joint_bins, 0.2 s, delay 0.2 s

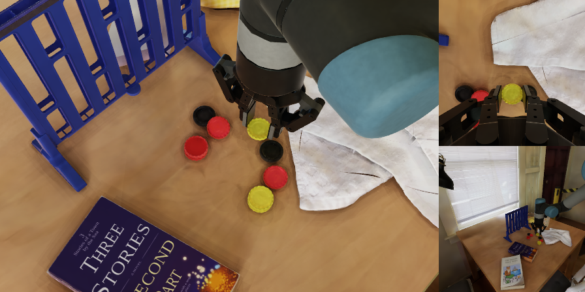R joints -194 -60 106 -136 -90 56, 600 -8 42, -1 0 -100, -94 -35 1, 29. Camera 414 219 536, 35 -29 -89, -63 -77 1

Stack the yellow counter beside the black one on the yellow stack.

133 120 140 124 128 152 0
